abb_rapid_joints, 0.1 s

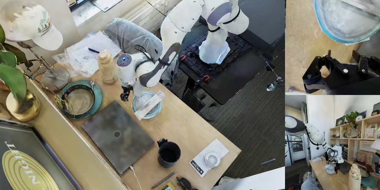R joints 8 31 -19 -112 15 140 49, 607 -106 64, -1 2 -100, 94 35 0, 68. Camera 930 389 1219, -29 -34 -89, -75 67 -1
MoveAbsJ [7.7,30.7,-18.6,-112.0,14.7,140.2,48.7], vmax, fine, tool0;
g_MoveTo 68.2;

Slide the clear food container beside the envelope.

MoveAbsJ [8.0,32.8,-18.7,-110.0,14.4,140.3,50.5], vmax, fine, tool0;
